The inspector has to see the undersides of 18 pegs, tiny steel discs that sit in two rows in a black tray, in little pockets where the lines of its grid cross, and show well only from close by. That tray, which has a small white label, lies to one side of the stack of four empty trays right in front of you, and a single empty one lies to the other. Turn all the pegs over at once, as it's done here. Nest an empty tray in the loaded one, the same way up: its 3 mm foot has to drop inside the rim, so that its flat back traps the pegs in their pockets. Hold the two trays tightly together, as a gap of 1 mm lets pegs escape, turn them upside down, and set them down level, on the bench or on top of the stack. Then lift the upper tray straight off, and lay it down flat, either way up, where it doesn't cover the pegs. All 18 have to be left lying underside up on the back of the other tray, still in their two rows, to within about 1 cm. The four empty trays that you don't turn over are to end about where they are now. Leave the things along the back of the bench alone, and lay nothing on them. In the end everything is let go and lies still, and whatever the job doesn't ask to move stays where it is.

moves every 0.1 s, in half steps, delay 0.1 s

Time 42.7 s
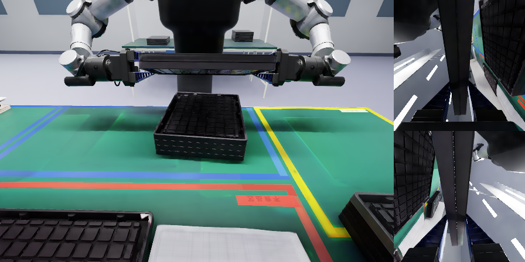C533 R466539414599496489500405531039e386507478 L547540415401495491499595470039e618506478

R500552502536514500490e515526538 L503546494532484502490
R498558498534518498490 L501556496534482502490
R498568498524518499490 L500566498524482501490e474538531
R498574500514516500490 L502572498514482500490e465552529
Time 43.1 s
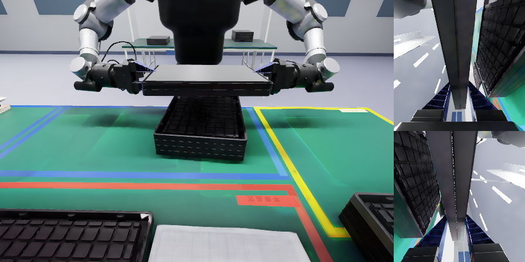C533 R466550413597498477500400507039e389511484 L547550414402497479499600493039e616509482

R500574500512514501490 L503570494508482501490
R500552502508508503490e527532519 L503546494506490499490
R498544502504506503490e528530513 L502538498502494498490
R496542499 L500538496
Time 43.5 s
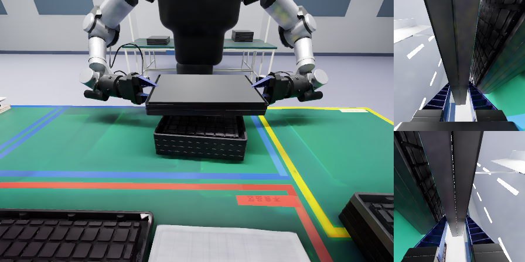C533 R467562413595500469500400500039e394518487 L547562414405498469499600499039e611517486

R496544500500504502490 L500540500500496500490
R498536498 L501530496e477524497
R500530500502502502490 L502526498
R500520498 L503514496
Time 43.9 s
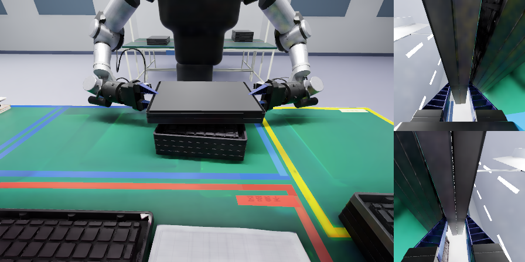C533 R466569413594500466500400500039e398522486 L547569414405498467498600499039e607522485

R500516500 L503512496
R498518500 L502512498498498498490
R498518500 L502512498
R498518500 L502512498
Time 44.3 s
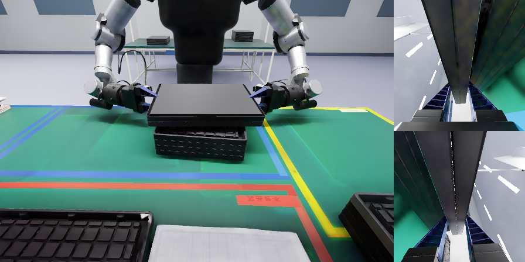C533 R466571413594500466500400500039e400524485 L547572414406498467499600499039e605524483

R498518500 L502514498
R498518500 L501514496
R498514500 L501510496
R498508500 L502504498
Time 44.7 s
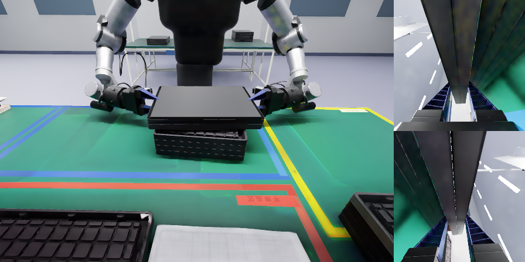C533 R466573413594500466500400500039e401525484 L547574414406498467499600499039e604525482

R500508502 L502502498
R500506502 L502502498
R498506502 L502502498
R498506502 L502502498
R500506502 L502502498
R500506502
R498504502
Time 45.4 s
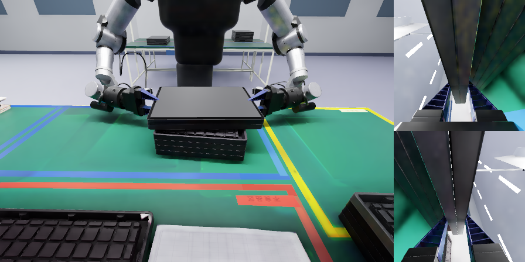C533 R466574413594500466500400500039e401525484 L547574414406498467499600498039e603525482

hold
hold
R498502500500502500532 L502500500500498500532
R498500500500502500532 L502500500500498500531
R500500500500502500525 L500500500500500500525
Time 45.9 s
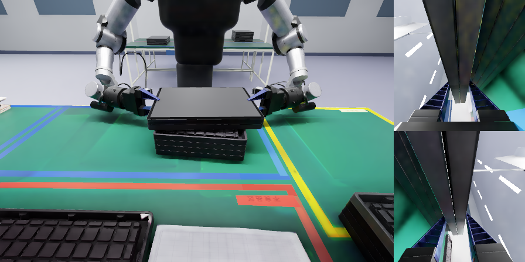C533 R466575413594501466501400499054e401525484 L547574413406499466499600499054e603525482

R500496498498500500506 L498498502500500502506
R500496498
R500498498
hold
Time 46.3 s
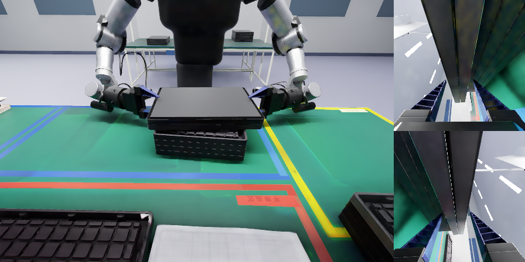C533 R466575413594501466501400500069e401524484 L547575413406499466499600499070e604525482

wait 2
R478496505503498506500 L523498507501504494500
R455494512503494512500 L546496514504508487500
R451486514504486520500 L548486512505516479500
R465476512507480525500 L535474508505520475500
R486466502505476528500 L514466498505522473500
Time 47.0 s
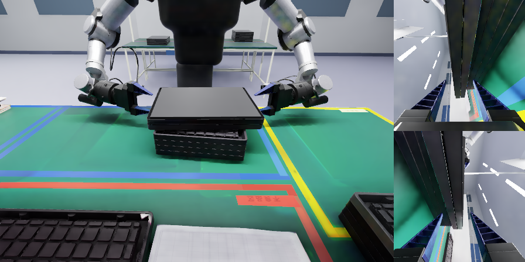C533 R459573415595509471509400498069e395519484 L554573416404507472507600502070e609520482

R504464498505474526500 L497464494504524471500
R516462496503474524500 L487464494503526473500
R516466498503474524500 L485466494503526475500
R520476501502478518500 L481476496500522484500
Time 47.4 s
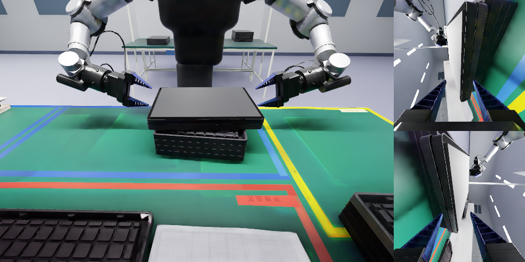C533 R458566414595529488529404497069e385505478 L555566415405528489527596503070e618506478

R520486501499484510500 L482484498499516490500
R515496506500492504500 L486494502501510494500
R510498503 L490498499
R511502505 L490500499
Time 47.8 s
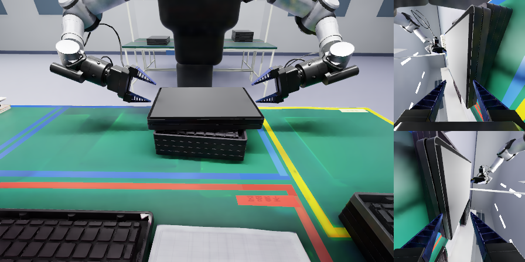C533 R461563414593538499538407500069e383500472 L552563415407536501536593500070e620501473

R508502503 L494500499
R506502503 L496502499
R508500503 L494502499
R510500503 L492500499
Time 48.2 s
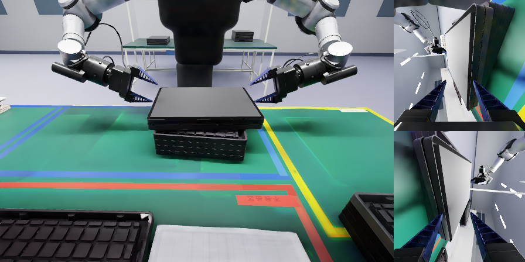C533 R463563414593538499538407500069e383500472 L550563415407536501536593500070e620501473

R510500503 L494498499
R510498503 L494498499
R513496504 L490496499
R511496505 L492496499
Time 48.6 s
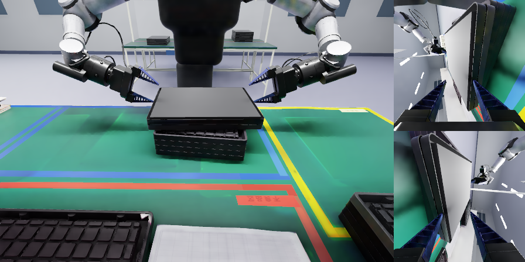C533 R463563414592539499539408500070e383500472 L550563415407537501537593500070e621500473

R511496505 L492496501
R511496505 L492496501
R511496505 L492496499
R511496505 L492496499
R511496505 L492496501
R511496505 L492496501
R511496505 L492496501
R511492505 L492492501
R511490505 L492490499
R511486505 L492486499
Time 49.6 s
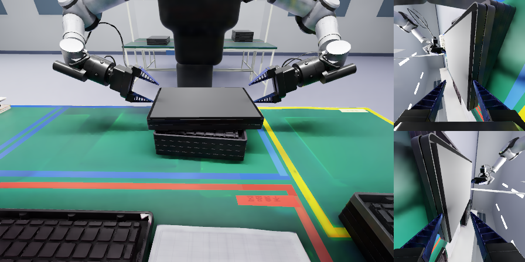C533 R464563414592539499539408500070e383499472 L550563415407537501537593500070e621500473

R511482505 L492482501
R509472505 L492472501
R509466505 L492468501
R499462506 L482462502
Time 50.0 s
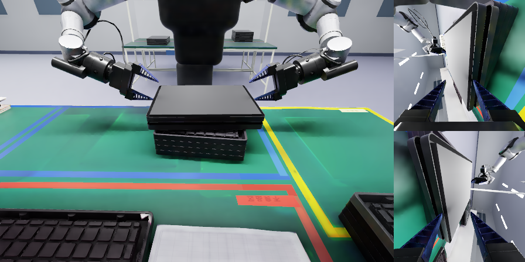C533 R464560414592539498539408500071e382497472 L550560415407537500537593500071e622498473

R489460509 L472460505
R473474513 L457472507
R464490515 L447488511
R461500513 L443496515
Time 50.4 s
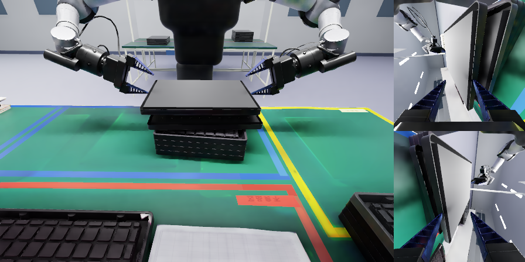C533 R458554415592539499539408501071e380492474 L545555415407538500538593500071e623495474

R465502510 L447498515
R477500509 L461496511
R493506507 L475504507
R500512504 L484512504
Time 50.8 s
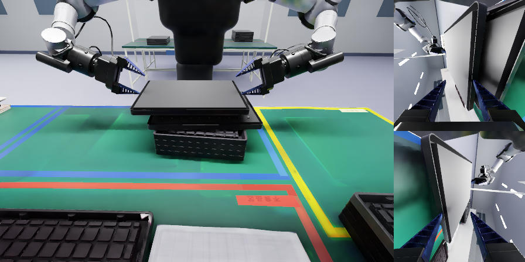C533 R451556416592539499539408500071e380492475 L537556417407537500537593500071e622496474

R505516505 L488512501
R507512505 L490508501
R509508505 L490506501
R509506505 L490506503
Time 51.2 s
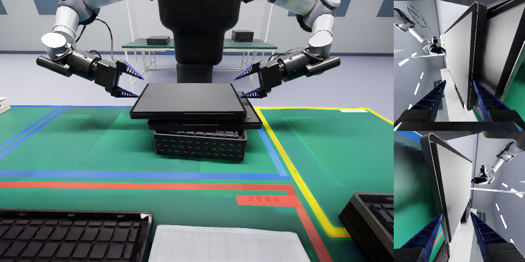C533 R450559416592539498539408500071e381494475 L536559417407537500537593500071e621499473

R509506505 L492504503
R511506505 L492504503
R511506505 L492506503
R509502507 L492502503
